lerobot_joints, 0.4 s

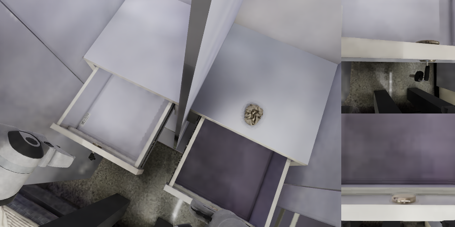R joints -6 17 0 -155 4 176 34, 402 -259 41, 6 0 -100, 0 -100 0, 77. L joints 1 20 17 -152 -68 155 127, 333 334 17, 7 -30 -95, 0 -95 30, 77. Camera 460 -56 758, 25 13 -96, 46 -89 0
{"right_j1.pos": -6.5, "right_j2.pos": 16.9, "right_j3.pos": 0.2, "right_j4.pos": -155.3, "right_j5.pos": 4.5, "right_j6.pos": 175.7, "right_j7.pos": 34.3, "right_grip.pos": 98, "left_j1.pos": 0.6, "left_j2.pos": 19.9, "left_j3.pos": 17.0, "left_j4.pos": -151.9, "left_j5.pos": -68.0, "left_j6.pos": 154.8, "left_j7.pos": 126.9, "left_grip.pos": 99}

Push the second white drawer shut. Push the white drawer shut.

{"right_j1.pos": -9.2, "right_j2.pos": 22.2, "right_j3.pos": 2.0, "right_j4.pos": -159.8, "right_j5.pos": 4.6, "right_j6.pos": 185.3, "right_j7.pos": 33.1, "right_grip.pos": 100, "left_j1.pos": 1.7, "left_j2.pos": 27.8, "left_j3.pos": 14.4, "left_j4.pos": -145.5, "left_j5.pos": -73.3, "left_j6.pos": 155.5, "left_j7.pos": 130.6, "left_grip.pos": 99}
